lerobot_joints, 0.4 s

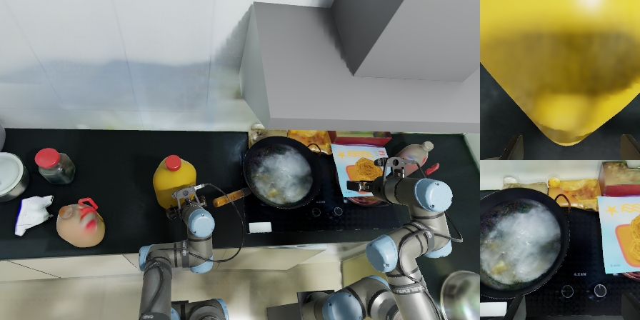R joints -72 -54 -110 -78 84 16, 378 -353 426, 49 2 -87, 0 -100 -2, 88. L joints -86 -76 -146 -16 100 -14, 422 240 149, 53 20 -82, 35 -94 0, 88. Camera 14 211 1292, 46 -16 -87, -7 -99 14
{"right_j1.pos": -72.1, "right_j2.pos": -54.2, "right_j3.pos": -110.4, "right_j4.pos": -77.7, "right_j5.pos": 83.6, "right_j6.pos": 16.0, "right_grip.pos": 100, "left_j1.pos": -86.2, "left_j2.pos": -75.9, "left_j3.pos": -145.6, "left_j4.pos": -16.4, "left_j5.pos": 99.9, "left_j6.pos": -14.2, "left_grip.pos": 100}

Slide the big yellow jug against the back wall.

{"right_j1.pos": -72.1, "right_j2.pos": -54.2, "right_j3.pos": -110.4, "right_j4.pos": -77.7, "right_j5.pos": 83.6, "right_j6.pos": 16.0, "right_grip.pos": 100, "left_j1.pos": -85.9, "left_j2.pos": -76.3, "left_j3.pos": -145.2, "left_j4.pos": -16.3, "left_j5.pos": 99.8, "left_j6.pos": -14.0, "left_grip.pos": 100}
